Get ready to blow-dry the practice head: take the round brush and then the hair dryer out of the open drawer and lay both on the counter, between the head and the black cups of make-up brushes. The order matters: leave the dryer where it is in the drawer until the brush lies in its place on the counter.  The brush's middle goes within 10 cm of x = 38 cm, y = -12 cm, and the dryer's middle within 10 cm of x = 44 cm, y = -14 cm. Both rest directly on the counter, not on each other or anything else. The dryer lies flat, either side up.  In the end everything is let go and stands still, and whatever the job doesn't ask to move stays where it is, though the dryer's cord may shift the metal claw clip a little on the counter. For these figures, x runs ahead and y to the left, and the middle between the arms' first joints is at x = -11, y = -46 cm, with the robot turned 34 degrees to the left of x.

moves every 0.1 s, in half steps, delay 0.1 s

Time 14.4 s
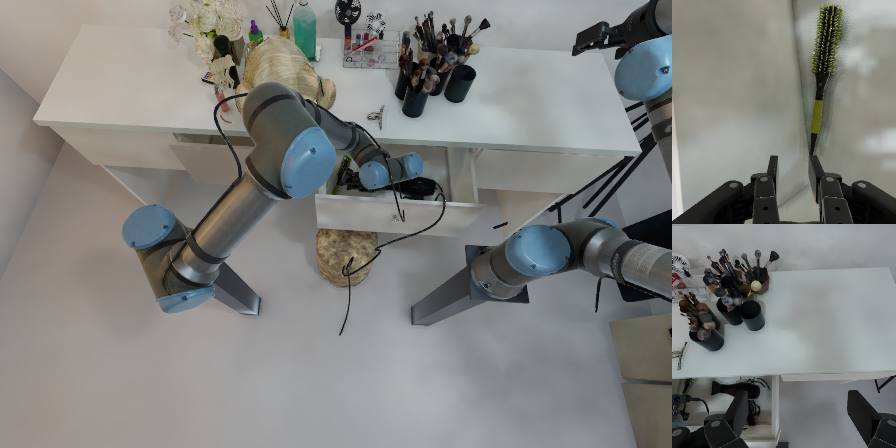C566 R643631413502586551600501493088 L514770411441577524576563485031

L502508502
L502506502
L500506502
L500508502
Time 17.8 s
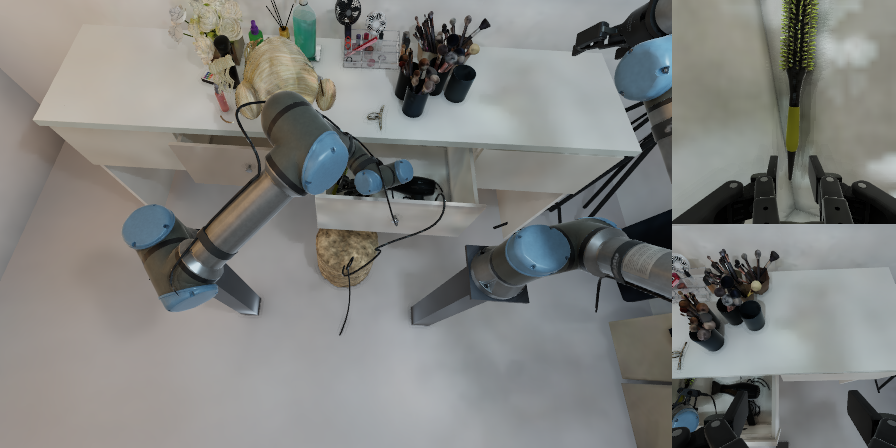C566 R643631413502586551600501493088 L511791415441578519576562479031

L492526511
L492524509500502500500
L494522509
L496514507
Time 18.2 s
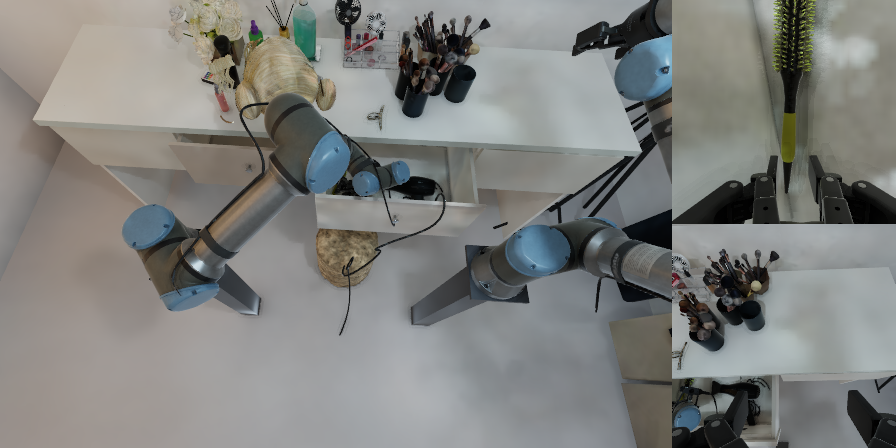C566 R643631413502586551600501493088 L509796416441578518575562478031

L494510507498502500500
L492508511
L490510510
L490508508
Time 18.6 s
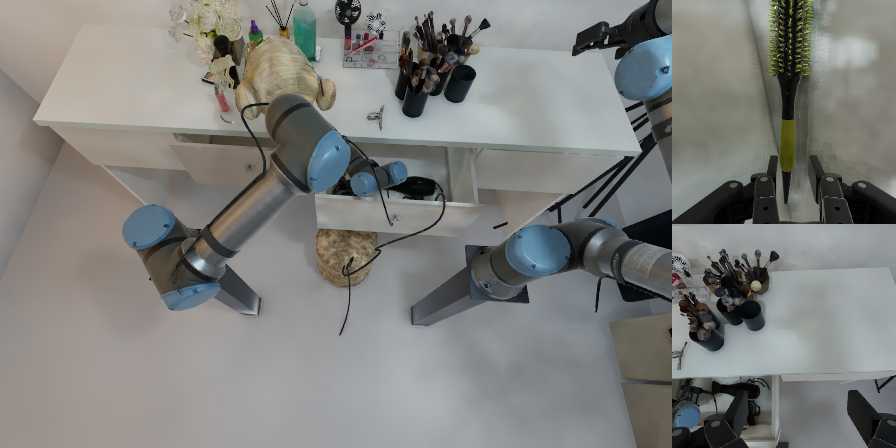C566 R643631413502586551600501493088 L509798418441579518575562477031

L493506507498500502500
L492506509
L493508507
L493506507
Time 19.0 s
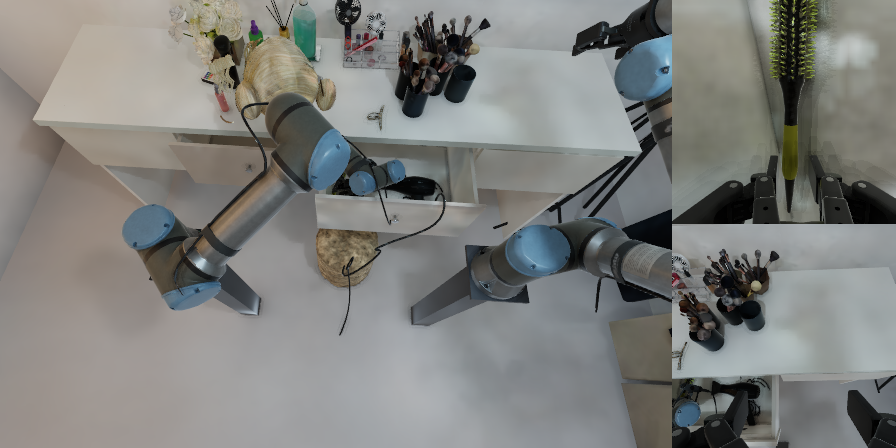C566 R643631413502586551600501493088 L507799419440578518575562476031

L495504505
L497502504
L498504502
L495504503
